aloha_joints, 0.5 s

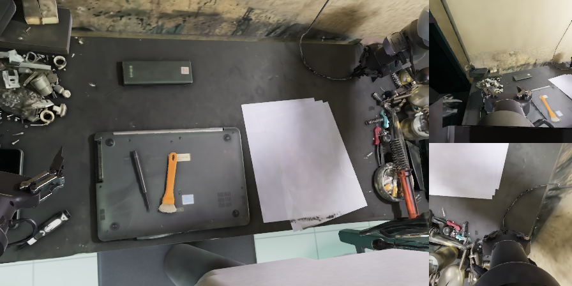R joints 25 40 -109 61 17 12 -45, 496 -460 10, 0 0 -100, 94 33 0, 3. L joints 118 -69 -71 -135 -23 32 32, 290 332 230, 77 -22 -60, -27 -96 0, 89. Camera 154 201 846, 19 -26 -95, -10 -96 25
[2.052, -1.204, -1.247, -2.364, -0.401, 0.565, 0.552, 1.00, 0.441, 0.699, -1.902, 1.059, 0.294, 0.209, -0.784, 0.03]

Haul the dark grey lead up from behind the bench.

[2.052, -1.204, -1.247, -2.364, -0.401, 0.565, 0.552, 1.00, 0.478, 0.682, -1.904, 1.088, 0.289, 0.202, -0.810, 0.00]
